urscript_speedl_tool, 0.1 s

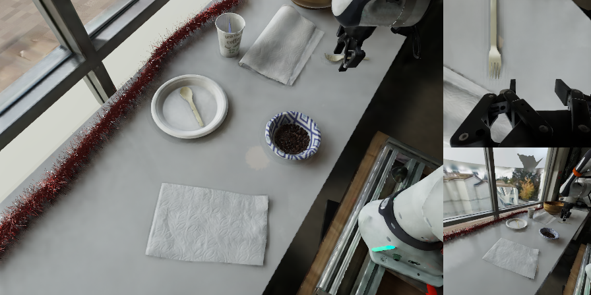R 346 661 614, -2 100 3, 5 3 -100, 62. Camera 735, 0 90 44, 100 0 0

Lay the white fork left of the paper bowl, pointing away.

speedl(in_tool([0.073, -0.076, 0.003, 0.00, 0.01, 0.05]), a=5)
rq_move(75)
